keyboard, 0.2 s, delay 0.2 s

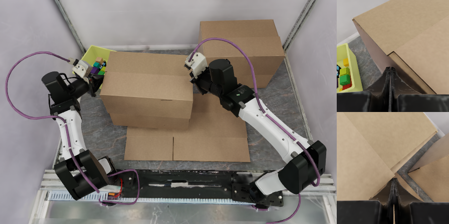R 71 700 514, -54 43 72, 70 -25 67, 0. L -287 702 535, 63 14 76, 76 11 -65, 0. Camera 977, -4 88 47, 100 4 0

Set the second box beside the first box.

R> d2 f6 w27 k1 l1 L> d2 f3 w29
